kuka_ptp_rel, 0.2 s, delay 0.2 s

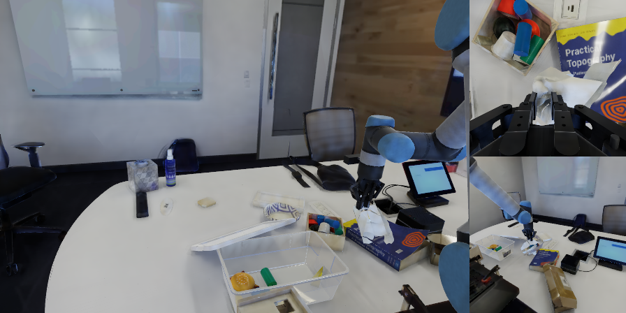R joints -202 -63 113 -140 -90 -24, 559 -78 186, 0 0 -100, 5 -100 0, 17. Camera -142 603 661, 90 -28 -34, -29 -96 4

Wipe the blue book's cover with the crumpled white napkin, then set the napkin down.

PTP_REL {A1 -0.03, A2 0.72, A3 -1.22, A4 0.57, A5 -0.26, A6 1.02}
GRIP(0.0)
